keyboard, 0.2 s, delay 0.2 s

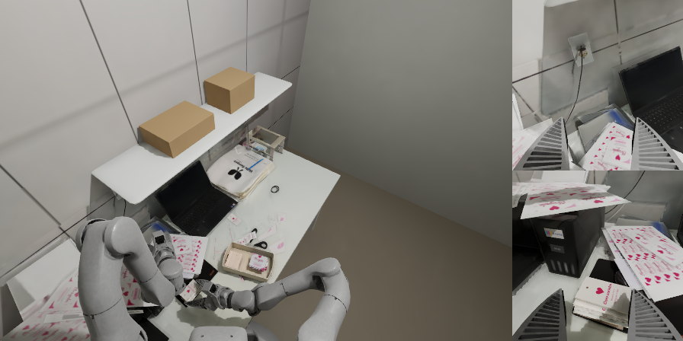R -254 1224 382, -79 55 28, 33 0 94, 95. L -417 983 530, -53 49 69, 84 20 50, 99. Camera 1311, 2 72 70, 100 -3 0

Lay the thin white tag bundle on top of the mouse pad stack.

R> f1 x17
